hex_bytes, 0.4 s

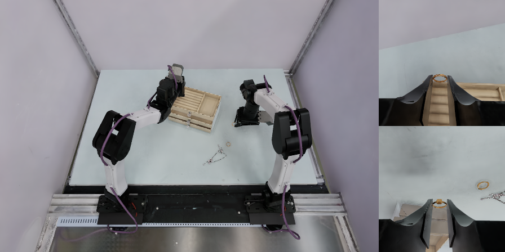R 221 884 539, 2 100 1, -14 1 -99, 20. L -45 767 698, 32 14 94, 95 -2 -32, 20. Camera 952, -1 86 51, 100 1 0

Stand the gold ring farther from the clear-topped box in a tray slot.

8008007FC800800800E217627FE7F88057C3815D82
